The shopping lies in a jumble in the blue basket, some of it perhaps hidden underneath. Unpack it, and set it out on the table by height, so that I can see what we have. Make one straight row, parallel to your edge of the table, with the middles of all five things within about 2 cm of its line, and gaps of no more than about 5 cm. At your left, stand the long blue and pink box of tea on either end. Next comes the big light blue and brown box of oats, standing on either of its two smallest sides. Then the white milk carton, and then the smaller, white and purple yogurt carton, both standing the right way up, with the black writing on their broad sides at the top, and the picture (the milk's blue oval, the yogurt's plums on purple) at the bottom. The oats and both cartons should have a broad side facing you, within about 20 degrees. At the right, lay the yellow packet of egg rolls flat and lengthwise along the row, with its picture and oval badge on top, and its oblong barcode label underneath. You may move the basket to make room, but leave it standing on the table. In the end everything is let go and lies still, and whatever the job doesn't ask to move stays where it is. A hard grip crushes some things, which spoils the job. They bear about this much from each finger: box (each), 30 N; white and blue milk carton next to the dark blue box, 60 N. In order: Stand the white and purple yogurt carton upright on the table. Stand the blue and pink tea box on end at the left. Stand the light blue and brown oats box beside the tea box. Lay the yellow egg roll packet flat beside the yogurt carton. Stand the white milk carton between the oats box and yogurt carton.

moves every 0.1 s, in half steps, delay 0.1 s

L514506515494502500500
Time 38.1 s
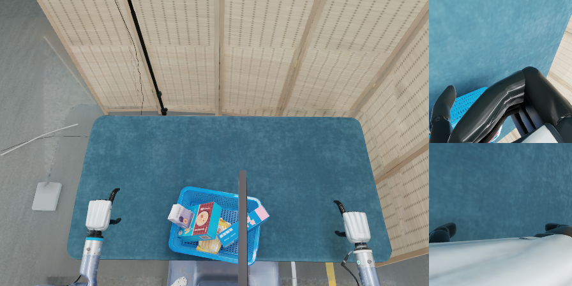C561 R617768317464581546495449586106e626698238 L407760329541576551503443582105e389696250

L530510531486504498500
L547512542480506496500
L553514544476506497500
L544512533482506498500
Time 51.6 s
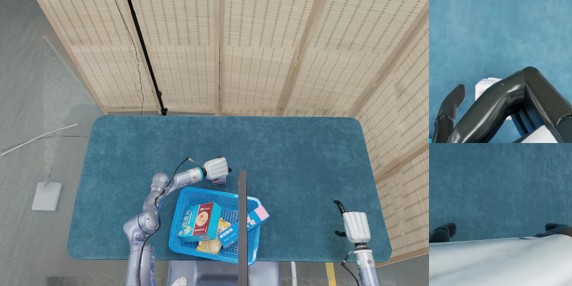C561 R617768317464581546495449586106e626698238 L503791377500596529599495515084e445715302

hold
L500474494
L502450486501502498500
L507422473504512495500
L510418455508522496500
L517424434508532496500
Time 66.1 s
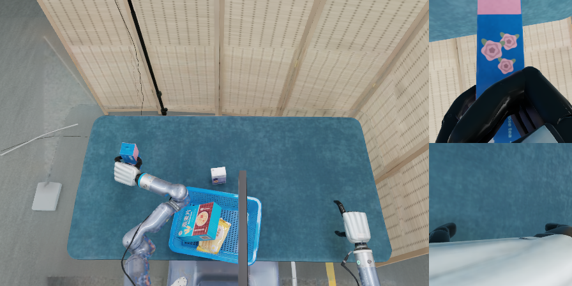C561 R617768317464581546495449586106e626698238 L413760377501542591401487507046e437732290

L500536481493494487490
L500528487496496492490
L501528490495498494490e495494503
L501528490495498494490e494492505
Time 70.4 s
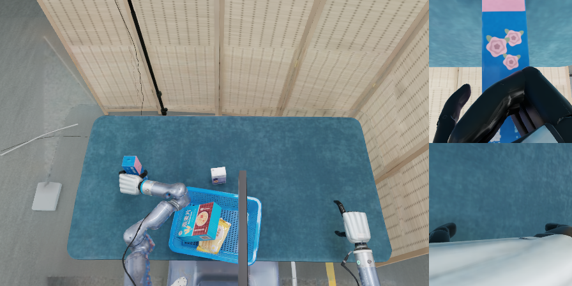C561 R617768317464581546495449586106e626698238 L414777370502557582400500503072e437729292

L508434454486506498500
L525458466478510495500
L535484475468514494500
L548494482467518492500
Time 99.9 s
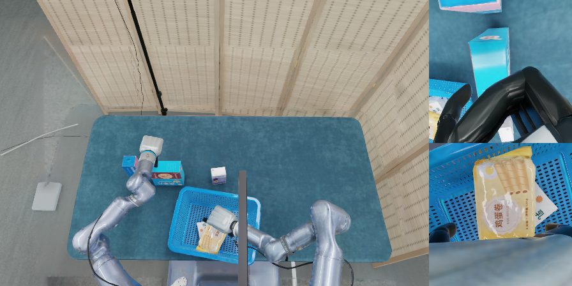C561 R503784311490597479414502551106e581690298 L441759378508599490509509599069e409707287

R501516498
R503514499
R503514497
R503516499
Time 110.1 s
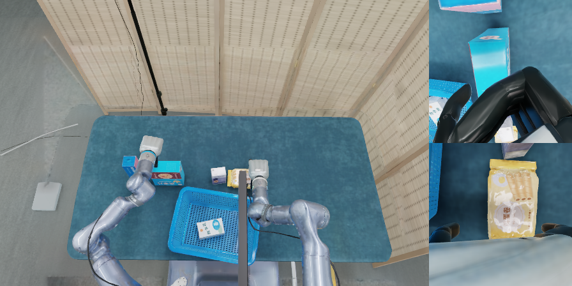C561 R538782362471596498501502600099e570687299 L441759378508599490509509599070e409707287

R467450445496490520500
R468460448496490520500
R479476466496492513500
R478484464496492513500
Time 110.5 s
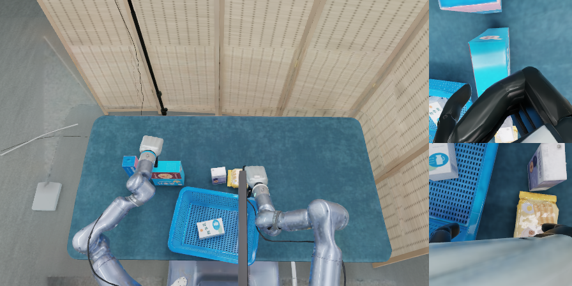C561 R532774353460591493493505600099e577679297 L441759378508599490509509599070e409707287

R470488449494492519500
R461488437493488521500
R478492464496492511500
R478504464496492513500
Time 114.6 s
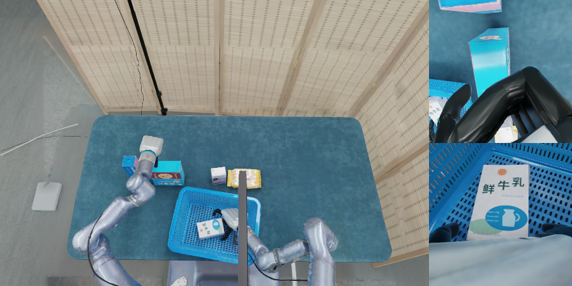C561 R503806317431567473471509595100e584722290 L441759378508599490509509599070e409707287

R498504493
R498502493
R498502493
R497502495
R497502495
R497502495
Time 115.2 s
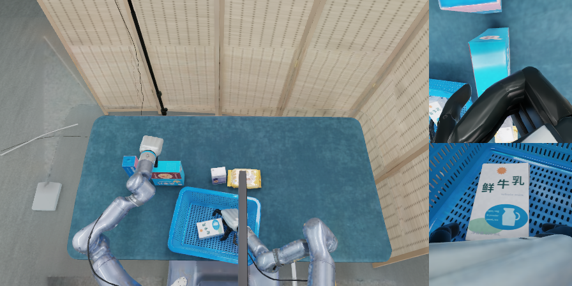C561 R503806316431567473471509595100e583723290 L441759378508599490509509599070e409707287

R499502496
hold
hold
hold
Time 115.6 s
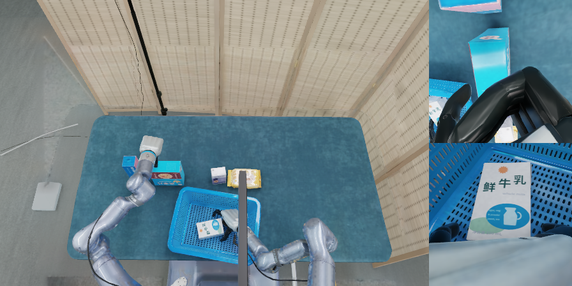C561 R503807316431567472471510595100e583723290 L441759378508599490509509599070e409707287

hold
R500500500500500500460
R500500500500500500460
R500500500500500500460
R499498502500500500460
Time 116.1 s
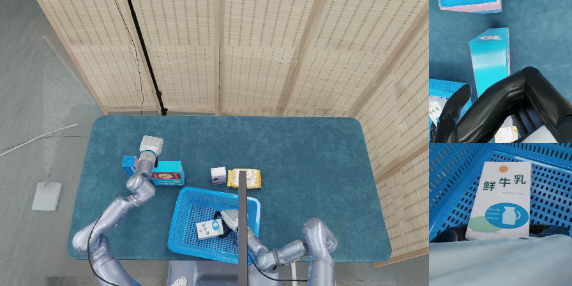C561 R502807315431567472471510595063e583723290 L441759378508599490509509599070e409707287

R499498502500500500460
R499500502501500498460
R500500500501500498460
hold
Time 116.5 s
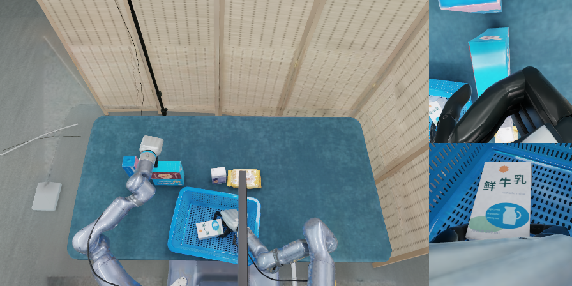C561 R502807315431567472471510595063e583723290 L441759378508599490509509599070e409706287

hold
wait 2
R503474503501502503490 L515484492497494495500
R505448506 L533468483494486492500
R512418523511506512490 L554446475492480491500
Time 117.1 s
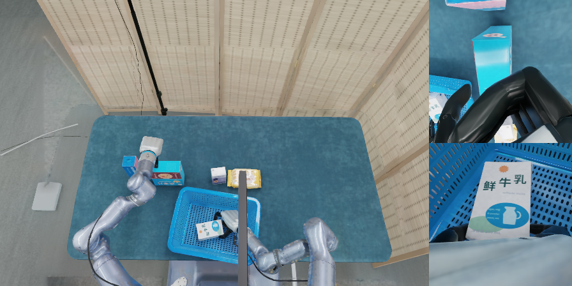C561 R503803314431566471471511595063e586721290 L444756377512599489504511599070e412704290

R519402533517510518490 L565436466488476490500
R528396538519514525490 L573430462487474488500
R532394544523516528490 L578432460486472485500
R533412542523516526490 L571446462487474488500
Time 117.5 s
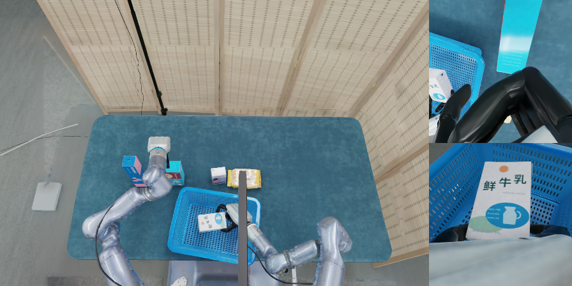C561 R506786320421559482476497597063e593717288 L456745371523596484489519598070e419698296

R528426536520514523490 L561458465488476490500
R523442528515510519490 L549470471490480491500
R524446531517510520490 L553474471491480489500
R527448534521512521490 L559478466487478488500
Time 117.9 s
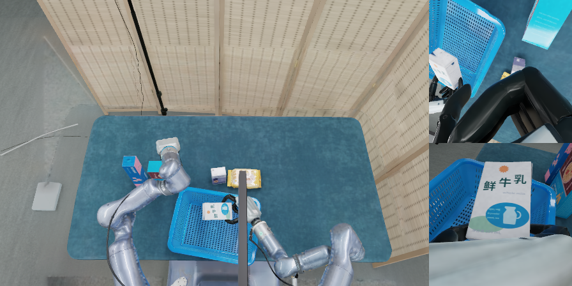C561 R511772326412547495486483597063e600717283 L467737364534593482474527593070e431691302

R526458529517512518490 L553484471488484490500
R523466526517512520490 L553492471490482491500
R524468531518512522490 L559496466488476490500
R523476526515510517490 L553498471490482491500
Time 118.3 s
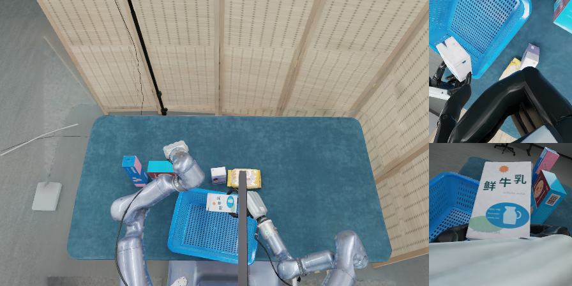C561 R516764332405531509499469595063e603722277 L479734358545587482461537584070e443687305

R521482526515510517490 L553504471488482490500
R524482529520512523490 L556512467487478489500e546486502
R523486526517512518490 L551510470490484491500e538484499
R520492523516510516490 L544512472490484493500
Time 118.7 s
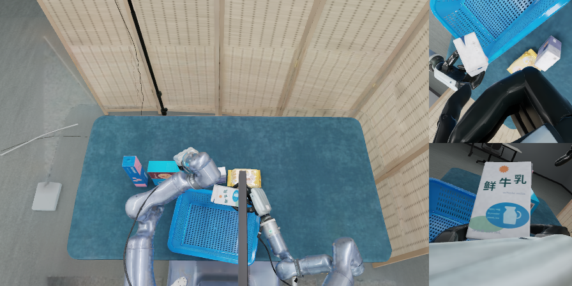C561 R520762337403518518510460591063e601729273 L490735352554582483454546576070e452685306

R518494522515510517490 L544516474490482491500
R521498521514510515490 L546518473490486491500
R514496515511506512490 L532512479494490494500
R513496512510506509490 L526510483495492496500
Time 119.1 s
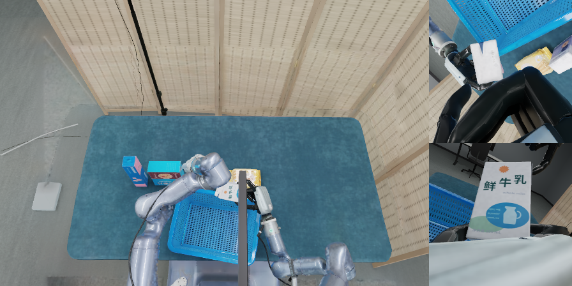C561 R523762341403506524519454587063e597735271 L497738348560578485448553568070e458685305

R511496512508506509490 L523510486495492496500e513488498
R512496510508506509490 L521510488495492496500e509486497
R510496509506504506490 L513506492497494497500
R508496507507504504490 L513506493
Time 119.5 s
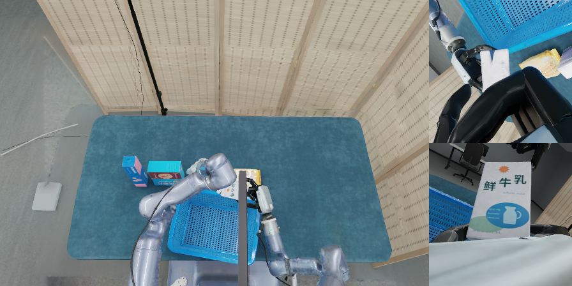C561 R524762343404501527523452585063e594738270 L501739346563576486446556563070e460684305

R508494507506504506490 L513506492496496499500
R506494506506502506490 L514508490496496499500
R508496507505502506490 L513506492497494497500
R507496504 L508504494e501492498
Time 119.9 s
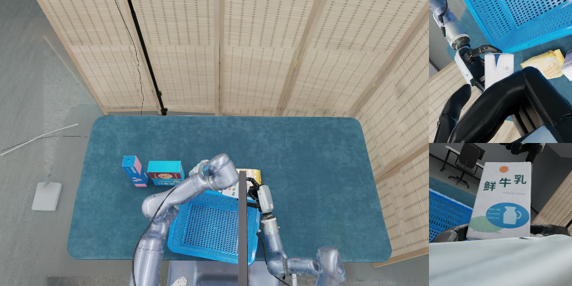C561 R525762344404497528526451583063e593740270 L503740345564575487445557561070e462684305

R504494501 L506502495e498490499
R504492501
R504492501
R504494501
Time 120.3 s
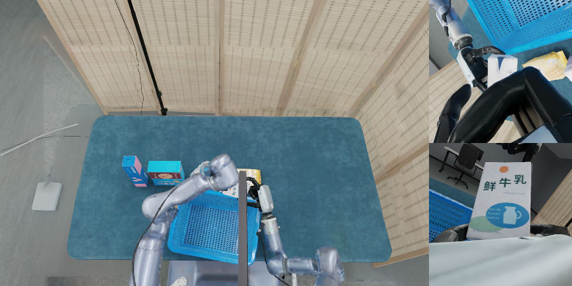C561 R525763344404496528527451583063e592740269 L504741344565575487445558560070e462683305

R502494501
R502496501
hold
hold
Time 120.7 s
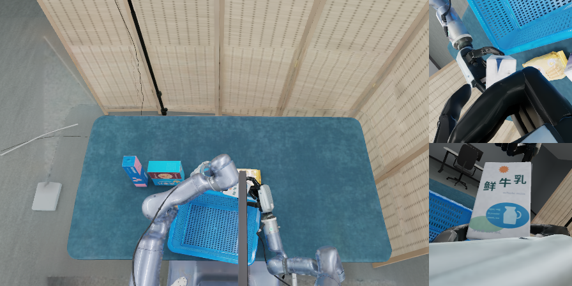C561 R526762344404496529527450582063e592740269 L504741344565575487445558560070e462683305

hold
L504504501500502500500
L508508501499504502500
L511512499
L511514497499504502500
L511514499
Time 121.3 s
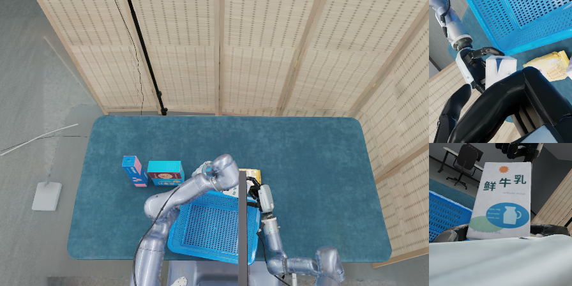C561 R526762344404496529527450582063e592740269 L506742344564575486446558561070e464683304

L511512499499504502500
L511512497e507494498
L511512497499504502500e507494498
L511510499499506502500
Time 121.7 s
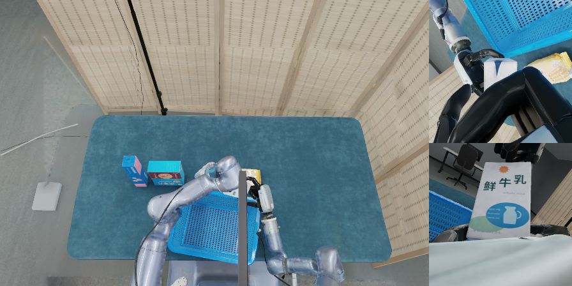C561 R526762344404496529527450582063e592740269 L508744344563576484446558562070e465684304

L511510499
L511514497500504500500
L511514499499504502500
L511512499
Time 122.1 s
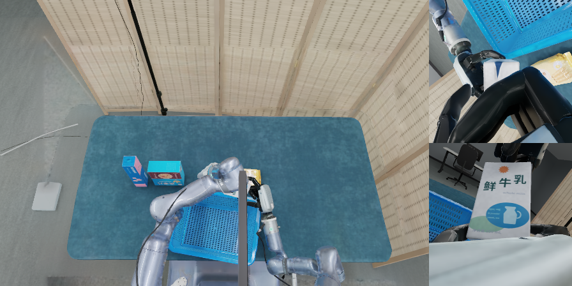C561 R526762344404496529527450582063e592740269 L510746344562576482448557563071e467684304

L511512497499504502500
L511512497
L506510500
L503504499
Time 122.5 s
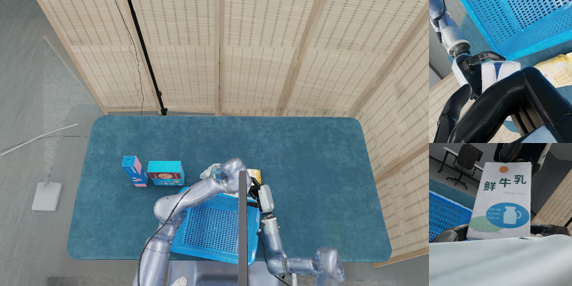C561 R526762344404495529527450582063e592740269 L512748344562576481449557564071e469684303

hold
hold
L500502500500502500460
L500502500500502500460
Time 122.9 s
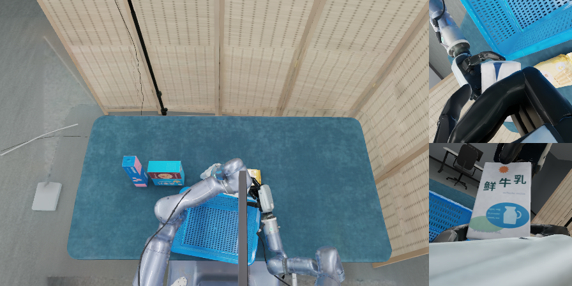C561 R526762344404495529527450582063e592740269 L512748344562576481449557564062e469685303

L500502500500502500460
L500502500500500500465
L498502499500500500465
L500502500500500500465
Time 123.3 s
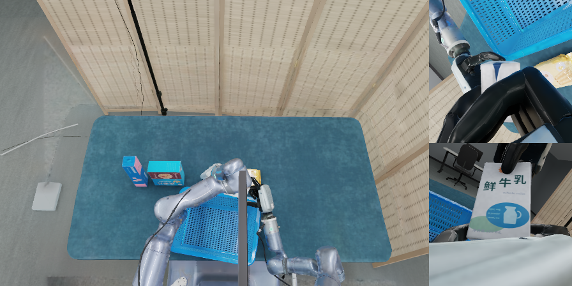C561 R526762344404495529527450582063e592740269 L512748344562576481449557564038e469685303

L500500500
hold
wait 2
R500500500500500500540
R500500500500500500540
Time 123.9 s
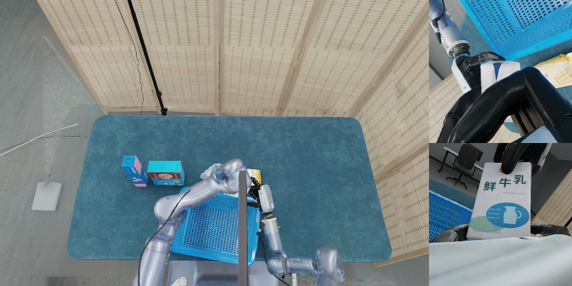C561 R526762344404496529527450582063e592740269 L512748344562576481449557564038e469685303

R500500500500500500536
R500502500500500500511
R500502500500500500506
hold
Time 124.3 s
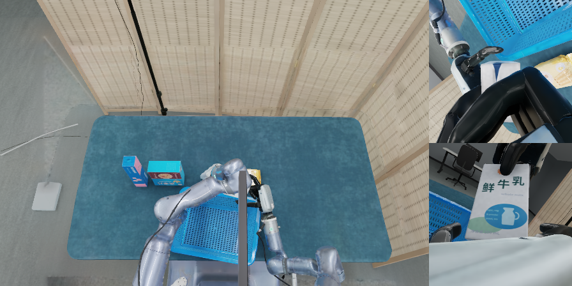C561 R526761344404495529527450582096e593740269 L512748344562576481449557564038e469685303

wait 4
R519498493
R538494487499500497500
R551474485499496491500 L488498513505504506490
R551454485500492487500 L475494526509506511490
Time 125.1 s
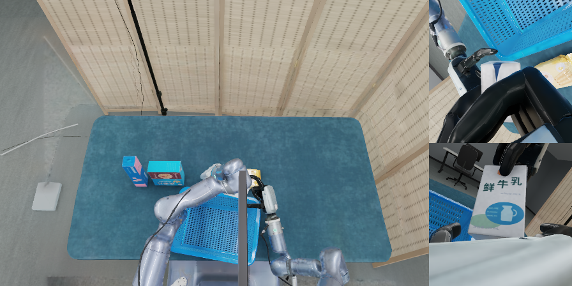C561 R530760343404496528526450583096e596738269 L512748344561577480449557565038e469685303

R537462491501494492500 L478494524508502509490
R523458493499492489500 L475492528509504511490
R517444493498488487500 L466492535514508517490
R520440496500490487500 L465490539514506517490
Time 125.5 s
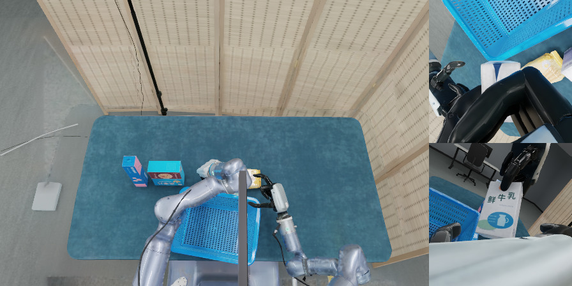C561 R537749340403504522517449584096e608723269 L506747350552584484447547571038e469684303

R516442495498490487500 L460492542515512519490
R516438495498488485500 L453490550517516524490
R511456497499492489500 L464494535514510517490
R503484499 L467498532512510516490
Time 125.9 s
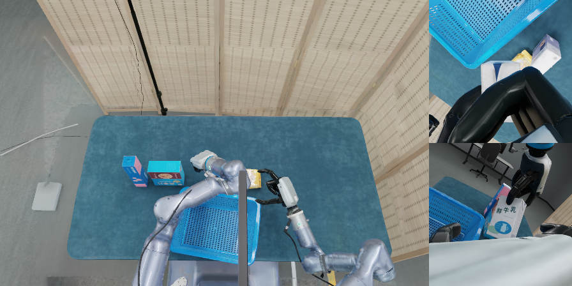C561 R540739340402512516508448585096e615709270 L499746357540591488448534578038e468684303

L459500537512518523490
L453506544514520528490
L456512541514522528490
L462522534511524526490
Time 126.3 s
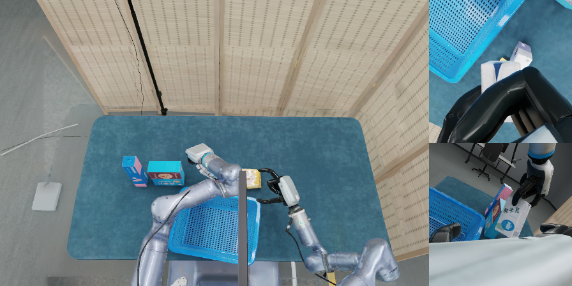C561 R541738339402513515507448585097e615707270 L490746365522597493455517588038e465685304

L463530530508524528490
L469538524506526527490
L472544521506528527490
L476554517505528525490
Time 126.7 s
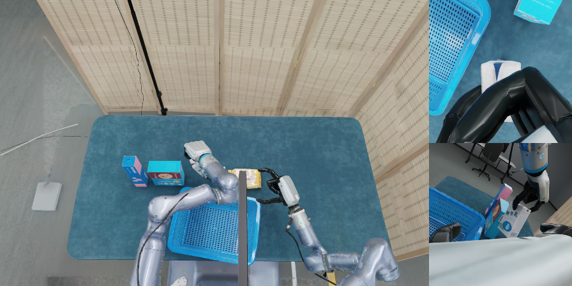C561 R540738339402513515507448585097e615706270 L485752370504600495468506595038e462689305

L477558514502528526490
L481564509500528525490
L484568505500530525490
L487572500500526521490
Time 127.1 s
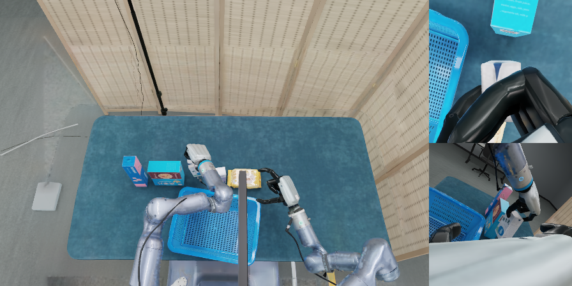C561 R540738339402513515507449585097e615706270 L481764372486599498487500599038e459695306

L492568499499520516490
L494558498498514512490
L496538501499510508490
L496530501501504504490
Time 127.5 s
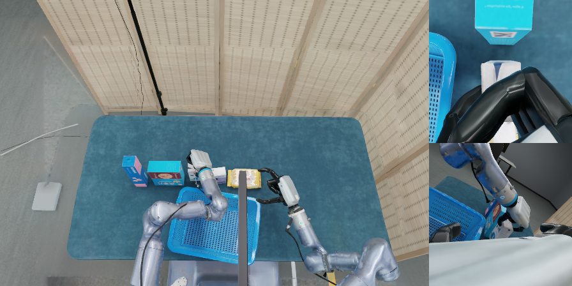C561 R540738339402513515506449585097e615706270 L480777372475597499501501600038e459703305

L497526501
L498526499
L498522499
L497518501499502502490
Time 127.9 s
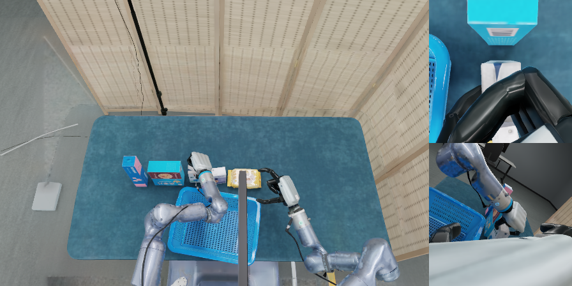C561 R540738339402513515506449585097e615706270 L479782372475597499501501600038e460706304

L498516499
L498514499
L497514501
L497514501
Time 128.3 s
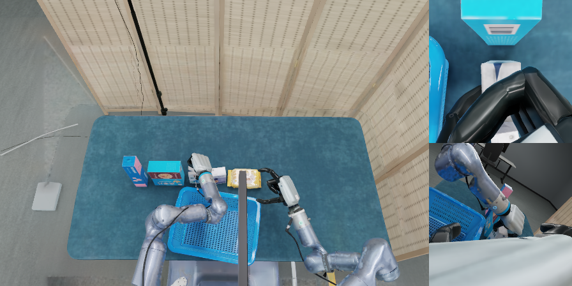C561 R540738339402513515506449585097e615706270 L479785372474597499502501600038e460708304

L497508501
hold
hold
hold
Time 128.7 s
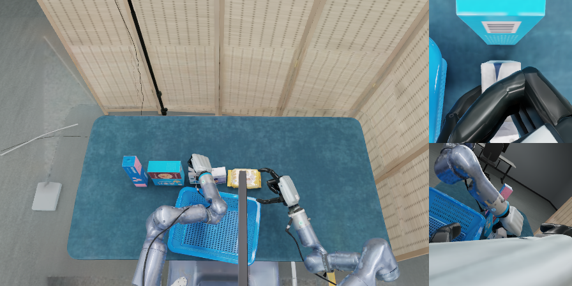C561 R540738339402513515506449585097e615706270 L479786372474597499502501600038e461709303

L497506501501500504490
L499512502502498507490
L502516501
L504516499
L500514500
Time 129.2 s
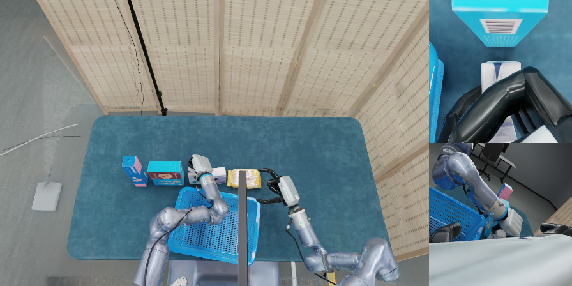C561 R540738339402513515506449585097e615706270 L479788373471596500500500600038e463711302

L500500500
L500500500500500500490
hold
hold
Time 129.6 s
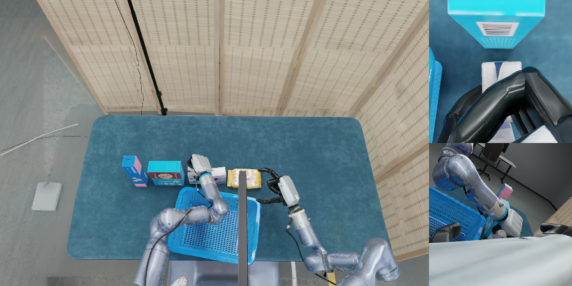C561 R540738339402513515506449585097e615706270 L478788373471596500500500600038e464712302

hold
hold
L500500500500500500528
L500500500500500500528
L500500500500500500524
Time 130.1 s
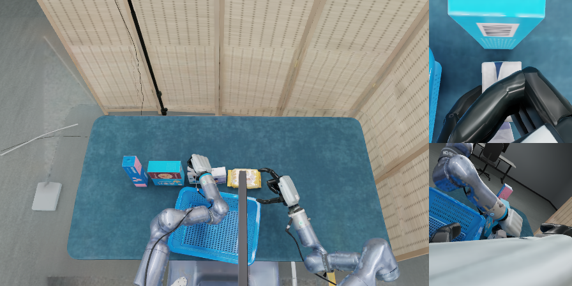C561 R540738339402513515506449585097e615706270 L478788373471596501500499600053e464712302

L501502498500500500507
hold
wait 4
L502480501
L504458501
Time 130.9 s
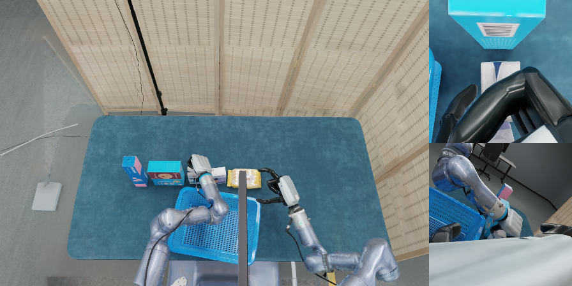C561 R540738339402513515506449586097e615706270 L478788373470596500501500600056e463710303

L500430506502500494500
L496418507503498490500
L484408510504498487500
L480404510505498483500
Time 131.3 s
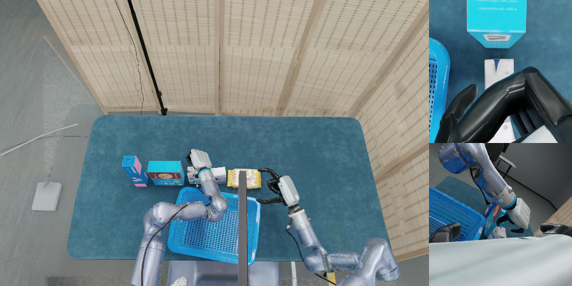C561 R540738339402513515506449586097e615706270 L479775374475597502501498600056e458702305

L473400512506496481500
L473400512504496480500
L477412512504498482500
L480422510505498485500
